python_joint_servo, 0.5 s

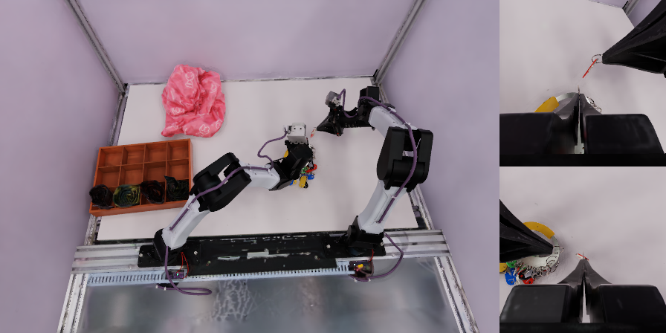R joints -9 110 76 -35 -60 -66, 419 -237 103, 32 83 -46, 94 -35 1, 2. L joints -61 133 83 34 -37 -31, 372 -183 72, 90 -37 -22, -28 -89 36, 2. Camera -177 47 947, 47 -2 -89, -5 -100 0
right.servo_j([-0.157, 1.913, 1.334, -0.609, -1.051, -1.146])
right.gripper.move(0.002)
left.servo_j([-1.061, 2.319, 1.446, 0.599, -0.652, -0.541])
left.gripper.move(0.002)

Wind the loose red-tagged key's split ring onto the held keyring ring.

right.servo_j([-0.133, 1.896, 1.296, -0.570, -1.066, -1.099])
right.gripper.move(0.000)
left.servo_j([-1.044, 2.328, 1.403, 0.779, -0.610, -0.798])
left.gripper.move(0.000)
